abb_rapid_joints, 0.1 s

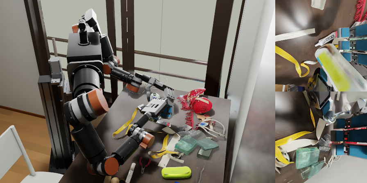R joints 115 -68 40 92 -140 -4 -27, 407 -191 123, 34 -5 -94, -92 -22 -32, 14, tips -98 -68 134, -93 -102 130, -60 -105 115, -35 -121 112. L joints -106 -100 -61 59 -121 -31 -94, 405 -38 129, -45 -48 -75, 85 -49 -19, 46, tips -101 58 140, -107 127 140, -74 134 135, -43 141 127. Camera 68 -1616 1316, 12 82 -56, 99 -14 0
T_ROB_R: MoveAbsJ [115.2,-68.2,40.3,91.9,-140.4,-3.8,-27.1], vmax, fine, tool0;
T_ROB_R: g_MoveTo 14.0;
T_ROB_R: Set_thumb [-98.2,-68.0,134.2];
T_ROB_R: Set_index [-92.9,-101.9,129.8];
T_ROB_R: Set_middle [-59.7,-104.8,115.0];
T_ROB_R: Set_ring [-35.2,-121.5,112.2];
T_ROB_L: MoveAbsJ [-105.6,-100.0,-60.7,58.6,-121.1,-30.9,-94.3], vmax, fine, tool0;
T_ROB_L: g_MoveTo 46.0;
T_ROB_L: Set_thumb [-100.8,58.4,139.5];
T_ROB_L: Set_index [-106.6,127.3,140.1];
T_ROB_L: Set_middle [-74.5,134.2,135.1];
T_ROB_L: Set_ring [-43.4,141.4,126.6];

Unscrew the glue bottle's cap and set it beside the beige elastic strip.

T_ROB_R: MoveAbsJ [98.1,-84.5,59.3,93.2,-149.2,6.8,-40.9], vmax, fine, tool0;
T_ROB_R: g_MoveTo 13.4;
T_ROB_R: Set_thumb [-97.8,-67.6,134.6];
T_ROB_R: Set_index [-93.0,-102.0,129.9];
T_ROB_R: Set_middle [-59.8,-105.0,115.2];
T_ROB_R: Set_ring [-35.1,-121.3,112.0];
T_ROB_L: MoveAbsJ [-106.7,-99.0,-57.7,58.6,-125.1,-29.1,-92.8], vmax, fine, tool0;
T_ROB_L: g_MoveTo 45.0;
T_ROB_L: Set_thumb [-100.9,57.6,139.9];
T_ROB_L: Set_middle [-74.4,134.1,135.0];
T_ROB_L: Set_ring [-43.3,141.2,126.4];
